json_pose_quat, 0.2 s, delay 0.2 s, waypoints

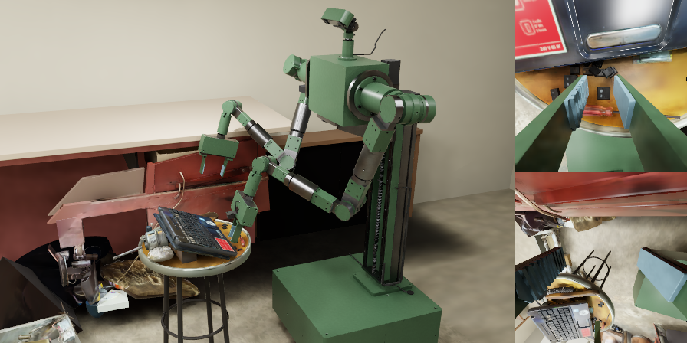R 394 -398 128, 28 1 -96, -96 -3 -28, 86. L 429 13 25, 34 -3 -94, -7 -100 1, 31. Camera 938 1681 909, -32 -88 -34, -94 34 0
{"right": {"position": [0.394, -0.398, 0.128], "rotation": [0.100, -0.712, 0.688, -0.098], "gripper": 0.086}, "left": {"position": [0.429, 0.013, 0.025], "rotation": [0.009, 0.984, -0.032, 0.173], "gripper": 0.031}}

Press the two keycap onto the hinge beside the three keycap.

{"right": {"position": [0.394, -0.397, 0.128], "rotation": [0.100, -0.711, 0.689, -0.099]}, "left": {"position": [0.422, 0.008, 0.017], "rotation": [0.010, 0.984, -0.032, 0.173]}}
